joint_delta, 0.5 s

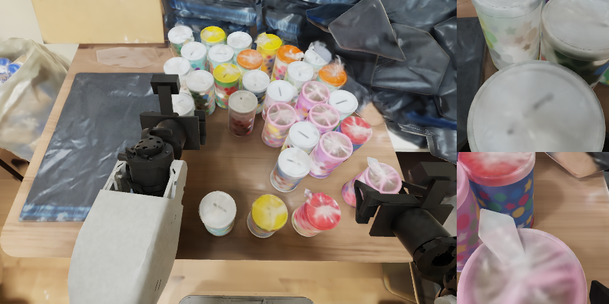R joints 31 -11 7 123 -14 -34 -15, 416 -207 78, 83 -1 -56, 0 -100 1, 74. L joints -10 4 -7 -106 9 42 -11, 566 179 72, 81 0 -59, 1 -100 1, 74. Camera 273 74 502, 44 0 -90, 2 -100 1

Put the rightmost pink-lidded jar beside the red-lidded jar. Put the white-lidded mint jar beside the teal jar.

R496503500486500506501446 L509510489516510487491447
